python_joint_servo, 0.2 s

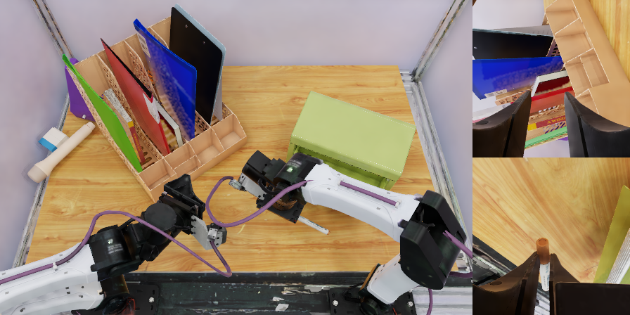R joints 53 90 68 -60 9 -11, 192 -114 108, 21 1 -98, 88 -45 19, 12. L joints -63 41 25 -8 -29 73, 219 129 194, 80 -49 -35, -35 10 -93, 35. Camera -167 7 972, 51 1 -86, 2 -100 -1
right.servo_j([0.920, 1.567, 1.183, -1.045, 0.162, -0.200])
right.gripper.move(0.012)
left.servo_j([-1.092, 0.707, 0.430, -0.132, -0.506, 1.270])
left.gripper.move(0.035)

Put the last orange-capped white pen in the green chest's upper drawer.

right.servo_j([0.876, 1.518, 1.415, -1.265, 0.135, -0.246])
right.gripper.move(0.000)
left.gripper.move(0.034)
